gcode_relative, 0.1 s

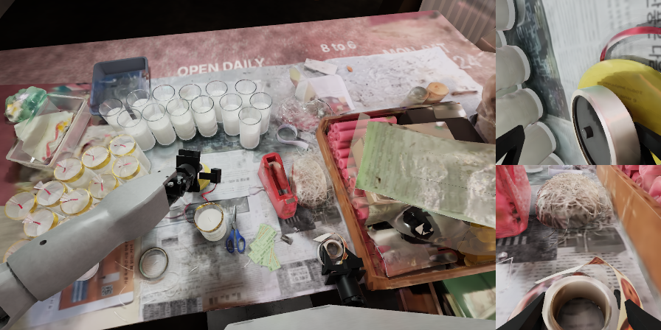R 256 -229 26, 94 -5 -32, -6 -100 -1, 54. L 582 163 71, 62 -16 -77, -74 20 -64, 88. Base. Head -10 62. Camera 172 48 802, 47 -8 -88, -16 -99 0

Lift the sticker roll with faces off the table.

T1 G91 G1 X-0.3 Y0.0 Z2.5 A0.0 B0.0 C0.0 S29.5
T2 G91 G1 X-0.3 Y-0.6 Z0.1 A0.0 B0.1 C-0.1 S90.0
